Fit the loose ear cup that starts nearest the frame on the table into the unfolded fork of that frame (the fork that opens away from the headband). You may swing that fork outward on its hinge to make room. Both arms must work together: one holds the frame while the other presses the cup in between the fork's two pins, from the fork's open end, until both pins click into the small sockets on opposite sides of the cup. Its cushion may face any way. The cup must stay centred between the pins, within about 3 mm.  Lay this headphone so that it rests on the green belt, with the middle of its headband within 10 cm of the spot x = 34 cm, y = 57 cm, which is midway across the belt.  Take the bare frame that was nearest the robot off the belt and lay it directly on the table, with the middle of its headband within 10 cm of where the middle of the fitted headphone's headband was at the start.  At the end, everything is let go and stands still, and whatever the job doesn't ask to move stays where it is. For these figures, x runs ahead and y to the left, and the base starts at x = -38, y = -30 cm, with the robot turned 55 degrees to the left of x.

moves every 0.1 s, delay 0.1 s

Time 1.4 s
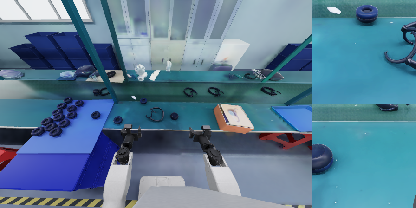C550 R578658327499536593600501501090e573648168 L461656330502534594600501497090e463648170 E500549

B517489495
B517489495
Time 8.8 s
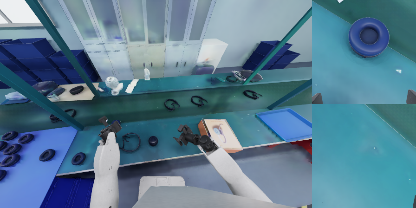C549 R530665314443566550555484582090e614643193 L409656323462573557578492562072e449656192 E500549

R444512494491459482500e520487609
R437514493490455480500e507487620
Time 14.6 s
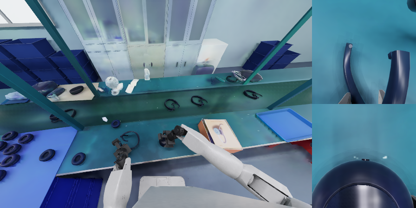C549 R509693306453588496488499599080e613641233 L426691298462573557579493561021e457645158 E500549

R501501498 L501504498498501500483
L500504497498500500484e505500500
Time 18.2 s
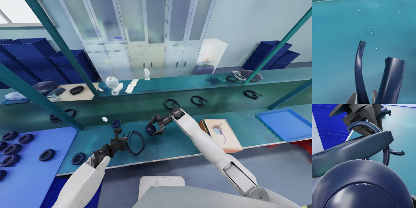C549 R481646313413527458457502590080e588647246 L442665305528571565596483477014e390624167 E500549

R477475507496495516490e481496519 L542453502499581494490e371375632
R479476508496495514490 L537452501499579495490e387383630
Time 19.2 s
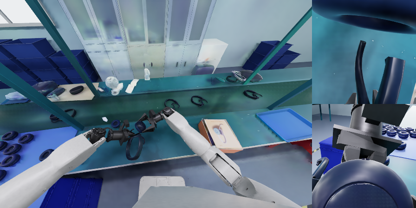C549 R467638313414502450450497586080e578646253 L458652305572565524549476416014e360597202 E500549

L493497504501502502490
L499503500
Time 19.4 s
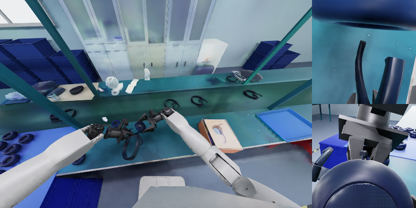C549 R467638313414502450450497586080e577646253 L455649306571567521546479414014e358592205 E500549

L500504497
L499503499
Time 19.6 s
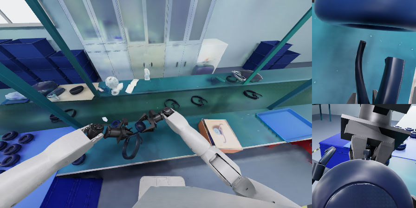C549 R467638313414502450450497586080e577646253 L455650306571567520545478414014e358592205 E500549

L499503499
L499502500
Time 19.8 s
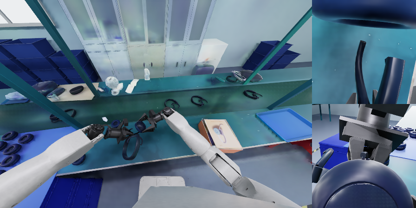C549 R467638313414502450450497586080e577646253 L455650305571567520545478414014e358592205 E500549

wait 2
R494503496498501499490
R488506492497502499490
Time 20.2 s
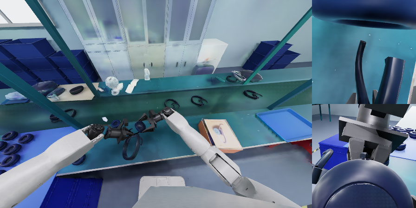C549 R466638314413502451451497587080e577646252 L456650305571567520545478414014e358592205 E500549

R485509489
R484511487
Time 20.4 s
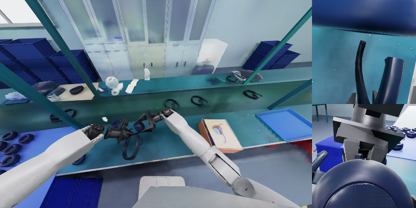C549 R463640312412502452452499588080e576646251 L456650305571567520545478414014e358592205 E500549

R486511489499499500490e496501499
R488511492498499501490e497500501
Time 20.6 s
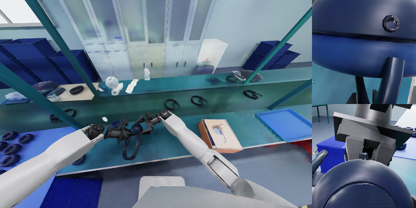C549 R460642309413501451451500587080e575647250 L455650305571567520545478414014e358592205 E500549

R491512492
R491512491498498500490 L502497501
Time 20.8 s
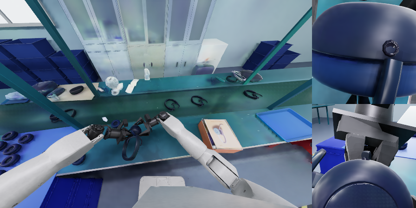C549 R459644309413500451451500587080e574647250 L454652305571568519546477414014e358592205 E500549

R489512490498498500490 L502496501
R488512489498498501490 L502496501
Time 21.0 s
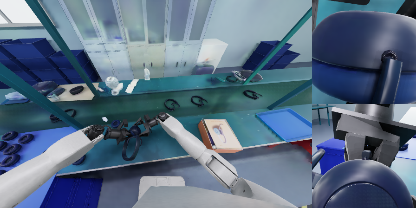C549 R458645308413499451451501587080e574647250 L454653305570569520546477414014e358592205 E500549

R490510489500497501490 L504495501
R491510488501496501490 L505494501
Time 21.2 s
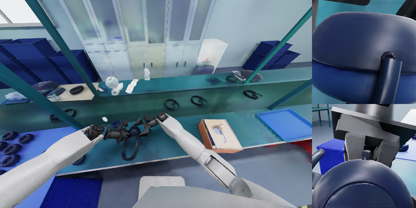C549 R457646308413498450450500587080e572647251 L453653305569570520547478415014e358592205 E500549

R492508488502496501490 L506493501
R492506490503496501490 L506491501502501497490
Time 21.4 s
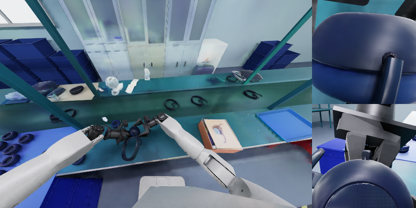C549 R457647308414497449449498586080e572647251 L453654305568570519547478415013e358592205 E500549

R497499494502498499490e505497505 L507490501502501497490
R502491498502500497490e512496506 L508490501501501497490
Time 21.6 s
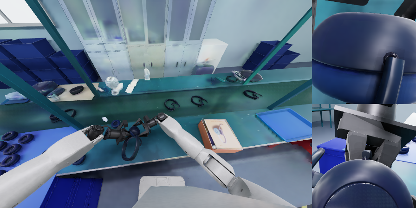C549 R456647309414498449449497586080e572647252 L452654305568570520548478415013e358592205 E500549

R506488499501501496490 L508490500501501497490
R507487502501501497490 L506493500
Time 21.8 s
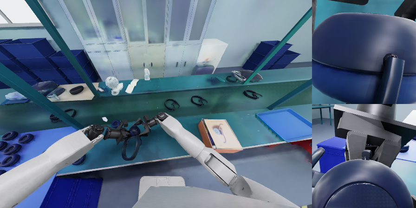C549 R458645309414500450450497586080e574646253 L454652305570569520547478414013e358592205 E500549

R503493501 L503498499
R501497500
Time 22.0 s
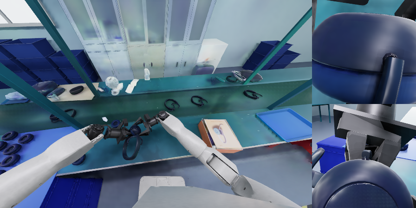C549 R459643309413502450450497587080e576646253 L455651305571568521546478414013e358592205 E500549

hold
hold
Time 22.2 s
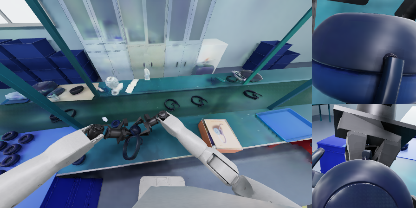C549 R459643309413502450450497587080e576646253 L455651305571568521546478414013e358592205 E500549

R499500499500500500514
R499500499500500500511
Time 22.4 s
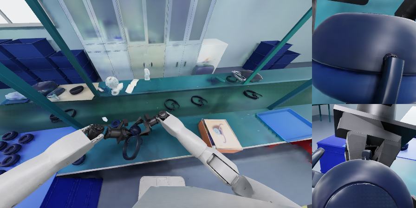C549 R459643309413502450450497587080e576646253 L455651305571568521546478414013e358592205 E500549

R500500499500500500510
hold
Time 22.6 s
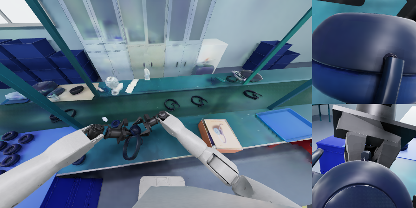C549 R458643309413502450450497587089e576646253 L455651305571568520546478414013e358592205 E500549

L498501500
L498501501
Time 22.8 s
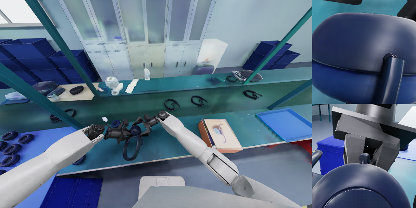C549 R458643308413502450450497587089e576646253 L455651305571568520546478414013e358592205 E500549

hold
R511494506
R520488512
R531484521500502499500
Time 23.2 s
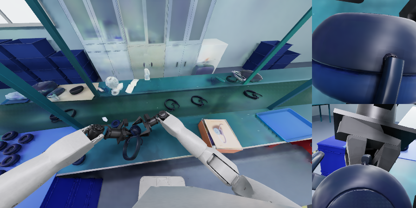C549 R460641309414501449449498586089e577645253 L455651305571568520546478414013e358592205 E500549

R538484529500504497500
R541499540500509491500 L495505512499495501490
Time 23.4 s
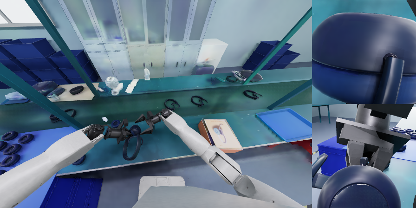C549 R467638315412502452452499588089e581644255 L455651305571568520546478414013e358593205 E500549

R540514547499515487500 L490510524499489502490
R540523552499518484500 L484515544499480504490
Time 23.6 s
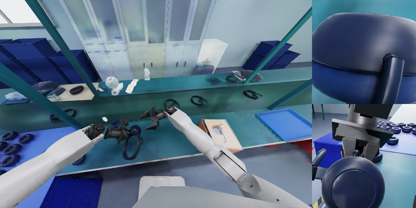C549 R474639324409509460460503592089e586642256 L453653309568570524552478417013e359596205 E500549

R542526553498518483500 L481520554498476505490
R542527554498519482500 L480519563498473505490
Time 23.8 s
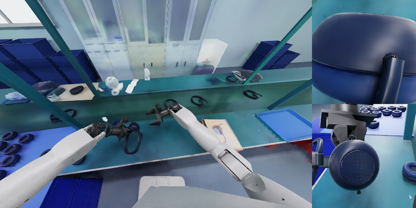C549 R480642331406516469470507595089e590641257 L450657315562573530562479425013e362601206 E500549

R541525553499519482500 L480519566498472504490
R541525553499519483500 L478520570498470505490e539549531
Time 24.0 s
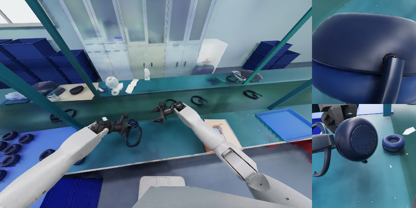C549 R488649341406528481484512598089e594639258 L445661326552576539575481437013e368611208 E500549

R540525553499519483500 L477523574497468505490e545549539
R540528552498520482487 L474521579497467506490e547545548
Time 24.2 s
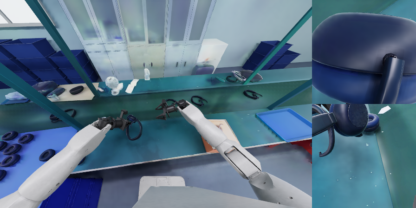C549 R497655355409541497503514599090e598636260 L440667339539579547588484455013e376621214 E500549

R539529551498520482487 L475520580497468506490e548539555
R538530550498520482482 L475516582498468506490e550532561
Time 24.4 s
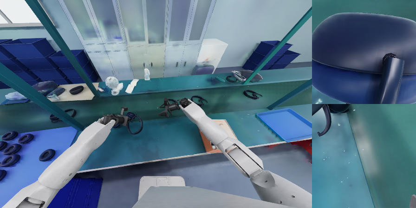C549 R505661364415553508519515597075e599635262 L435672351527581552595486472013e383627221 E500549

R538530551498521481490 L473516583497468506490e555528566
R537530550499521481484 L473513586498468506490e560522573
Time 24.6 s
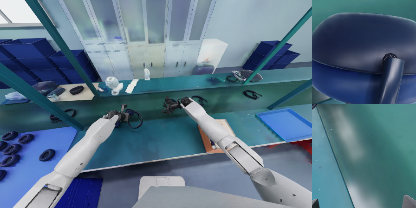C549 R514668375426564520536513593065e598633265 L429675362514583554599491489013e390632229 E500549

R534529549499520482490 L474513588497468506490e564515580
R526526542498517485487 L475513590497468506490e565504586
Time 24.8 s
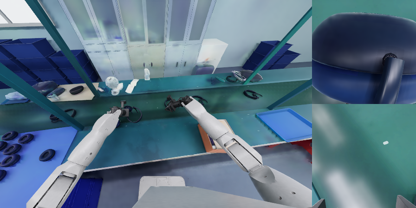C549 R521673383436571528547509588057e597632267 L425677371505584554600493501013e396634236 E500549

R522523538498516487493 L473513592497467506490e568492594
R513514526499511491494 L472514592497466507490e569480599
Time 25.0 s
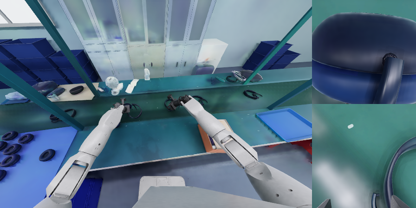C549 R528680392450579535561503579046e593630271 L420681384493585552598497518013e405635248 E500549

R506508515499506495500 L472515592497466507490e573467605
R501501506 L481523574497473506490e563467589
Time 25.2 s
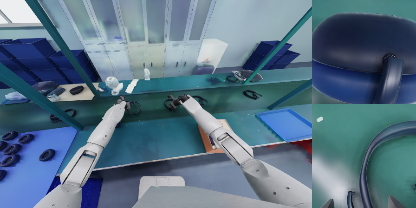C549 R530681395455581536564502576046e590630273 L417683391486585551596499528013e411634256 E500549

R500500503 L487529558498479505490e554469574
L492527541498486504490e542474555
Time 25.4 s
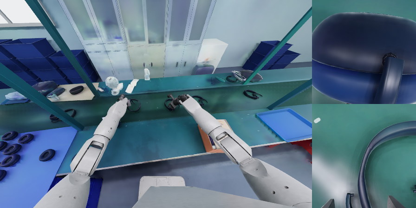C549 R530682396455582536565502576045e589630273 L413687402478585547591501541013e419630268 E500549

L498522526499491503490e530481537
L502511513500496501523e516490519
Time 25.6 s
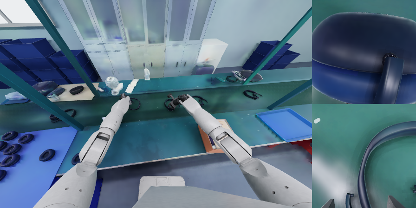C549 R530682396455582536565502576045e589629273 L412690409473585546588502548014e425627275 E500549

L501506502499499501523
L501507496499501500520
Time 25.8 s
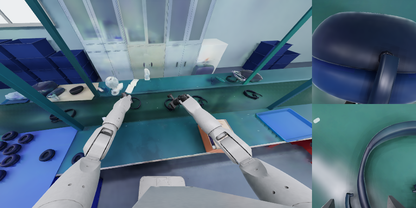C549 R530682396456582536565502576045e589629273 L413690410472585546588502548024e427625278 E500549

L500505497
L499503498
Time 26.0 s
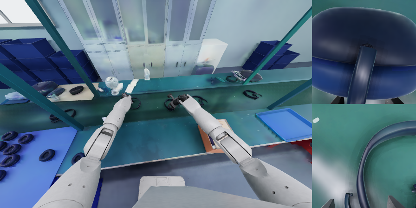C549 R530682396456582536565502576045e589629273 L413692409473585546588502548035e427625278 E500549

L499503498
hold
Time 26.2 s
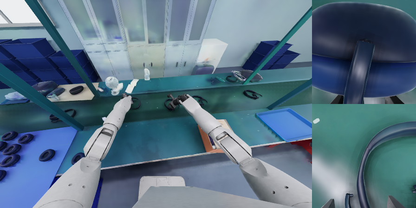C549 R530682396456582536565501576045e589629273 L413692409473585545588503548035e427626277 E500549

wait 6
L503489495
L507479490
L510469484
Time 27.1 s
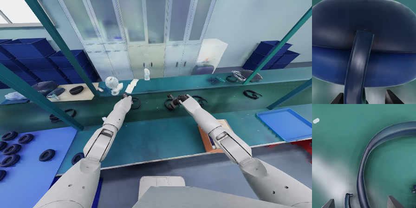C549 R530682396456582536565501576045e589629273 L414690408472585545588504547035e426627276 E500549

L509464482
R495512504501501499500 L498465480
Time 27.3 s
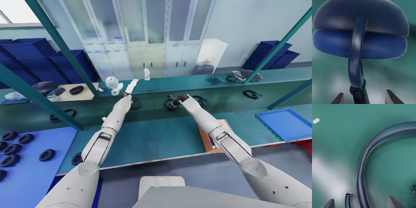C549 R530682396456582536565501576045e589629274 L417682404472585545588504547035e424630271 E500549

R491523508502502499500 L488468479
R486530508 L472473479
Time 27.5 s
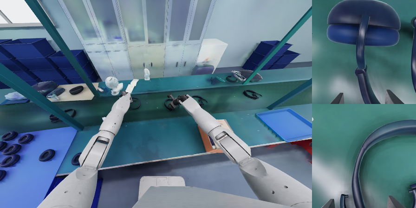C549 R531685399458582539567499574045e586630274 L416674400474585546589503546035e421632267 E500549

R482530507 L462476480
R488525505 L467483484
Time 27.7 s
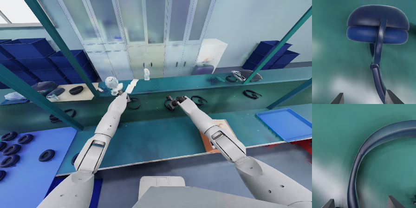C549 R528690399458582539567499574045e583630275 L412670397474585546589503546035e418632264 E500549

R492516505 L477489489e473492491
R495504504501500500460 L491495495e481492496
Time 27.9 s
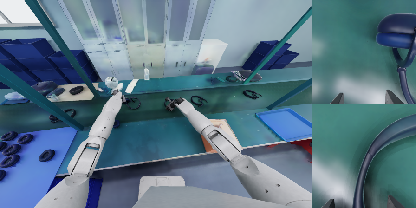C549 R525697399457582538567500575045e579630277 L402667393472585544588504548035e411631261 E500549

R498499504501500500460 L497496499
R499498501500500500470 L499496501
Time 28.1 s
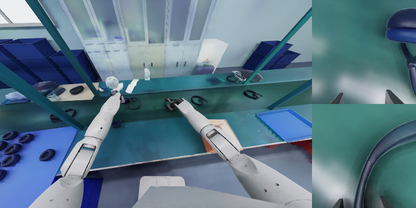C549 R525697400458582539567499574021e578629277 L403668392472585544588504547035e409630261 E500549

R499499500500500500489 L500497502
R499499500500500500490 L500498502
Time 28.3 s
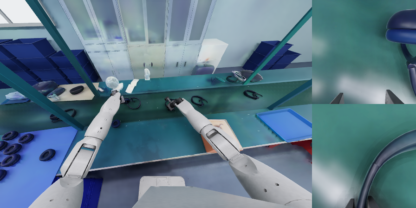C549 R525696401458582539567499574012e578629277 L403668393472585544588504547035e409630261 E500549

R499500499500500501490 L500498501
R499500500 L500497501
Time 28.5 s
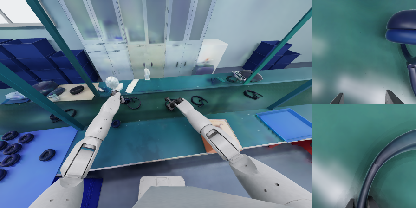C549 R526697401458582539567499574012e578629277 L403668393472585544588504547035e409630261 E500549

L500498501
R499484500
R499470500
R500464501
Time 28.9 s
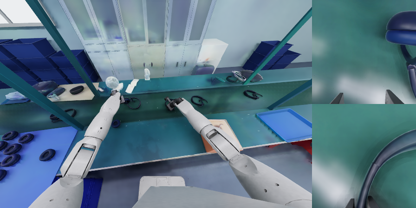C549 R523692399458582538567500574012e579629277 L403667393472585545588504547035e409630261 E500549

R506467504 Le487491501
R509483503 Le487491501
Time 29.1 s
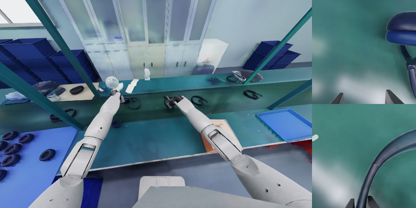C549 R522687400457582538566500575012e580629277 L403668393473585545588503547035e408630261 E500549

R506494502 L496497500
R503500500 L494498500
